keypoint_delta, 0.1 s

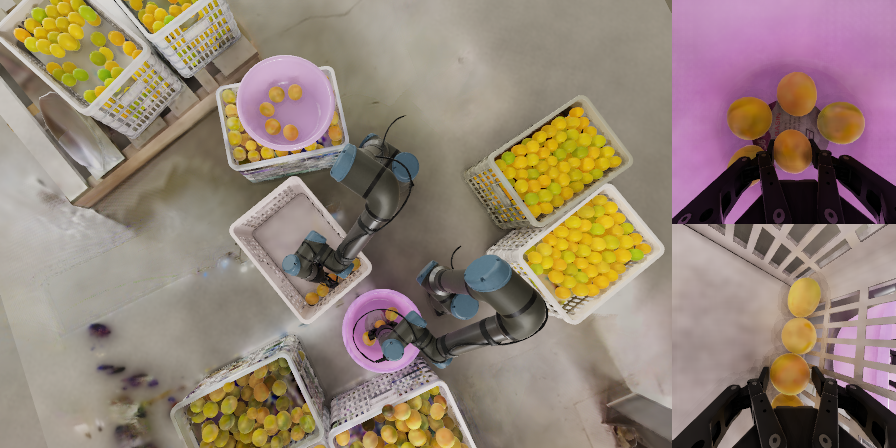R -10 1429 -142, 52 81 -26, 63 -57 -52, 67. L 214 1432 -355, 0 100 1, -93 1 -37, 52. Camera 1473, 1 100 8, 100 -1 0

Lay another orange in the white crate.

R493485507496502501502497497 L500486500537500514462500485
